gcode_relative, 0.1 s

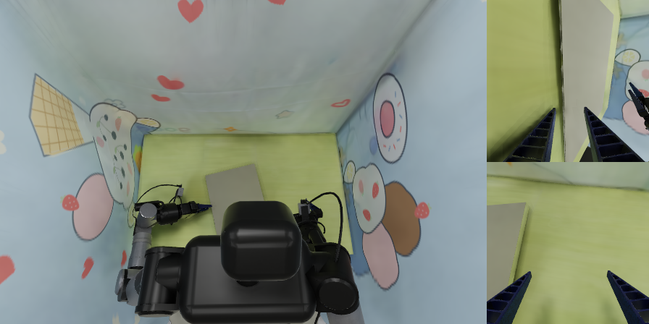R 247 -225 108, 80 12 -58, 16 -99 2, 103. L 262 169 27, 27 -82 -50, 11 -49 86, 40. Camera 36 5 1230, 35 0 -94, -2 -100 -1

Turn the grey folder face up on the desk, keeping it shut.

T2 G91 G1 X0.0 Y0.0 Z0.0 A0.0 B0.0 C0.0 S40.8
